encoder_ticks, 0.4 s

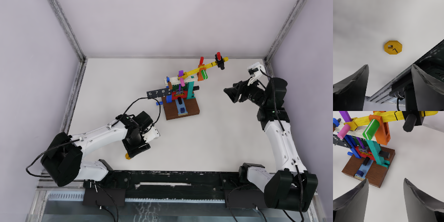R joints -6 61 47 -2 -42 -3, 336 -231 276, 78 59 -21, 58 -81 -12, 50. L joints -43 75 42 -56 -2 19, 133 206 65, 5 -1 -100, -88 -47 -4, 61. Camera -185 27 990, 49 1 -87, 1 -100 -1
1975,2741,2580,2022,1565,2010,50,1559,2899,2524,1416,2029,2269,61

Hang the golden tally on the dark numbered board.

1994,2696,2617,1986,1602,2039,50,1569,2888,2511,1393,2041,2275,60
